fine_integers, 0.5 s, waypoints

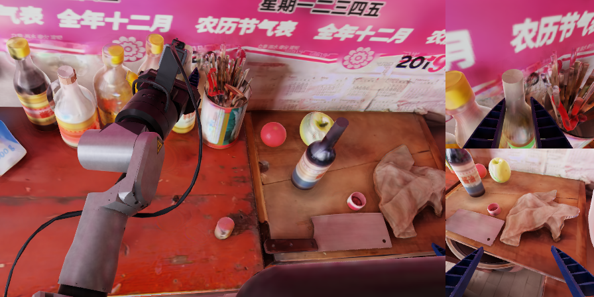R 242 -409 94, 76 32 -57, 36 -93 -4, 102. L 594 134 193, 87 -42 -26, -44 -90 0, 34. Camera 9 218 825, 52 -19 -83, -10 -98 16
24186,-40855,9357,-25734,-4505,-13322,10220,59370,13391,19302,22348,-5198,17224,3420

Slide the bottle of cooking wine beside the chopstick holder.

24186,-40855,9357,-25734,-4505,-13322,10220,59008,13419,20213,22343,-5185,17214,0
